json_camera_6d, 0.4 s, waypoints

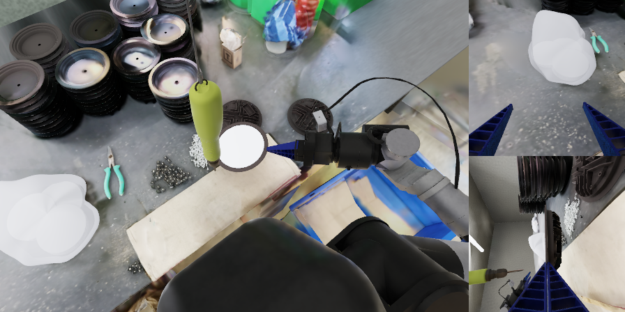R 93 -19 689, -96 -10 27, 21 42 89, 3. L -489 321 501, -21 -49 85, 97 -23 11, 103. Camera 746, 0 -41 -91
{"right": {"position": [0.093, -0.019, 0.689], "rotation": [0.206, -0.903, 0.377, 0.205, 0.417, 0.885], "gripper": 0.003}, "left": {"position": [-0.489, 0.321, 0.501], "rotation": [-0.139, -0.844, -0.519, 0.968, -0.225, 0.107], "gripper": 0.103}}

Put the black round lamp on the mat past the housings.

{"right": {"position": [0.260, -0.171, 0.776], "rotation": [0.780, -0.583, 0.227, 0.103, 0.478, 0.872], "gripper": 0.000}, "left": {"position": [-0.489, 0.321, 0.501], "rotation": [-0.139, -0.844, -0.519, 0.968, -0.225, 0.107], "gripper": 0.103}}
